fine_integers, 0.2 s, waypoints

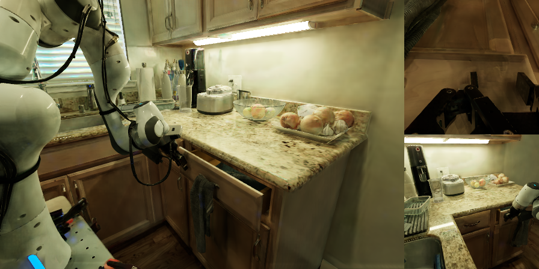R 557 115 -123, 44 -10 -89, 19 98 -2, 51. Camera 14 -487 318, 71 62 -34, 65 -76 -2
55744,11515,-12340,2552,26615,-860,5073

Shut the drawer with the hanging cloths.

59035,10494,-12476,2548,26076,-740,5087
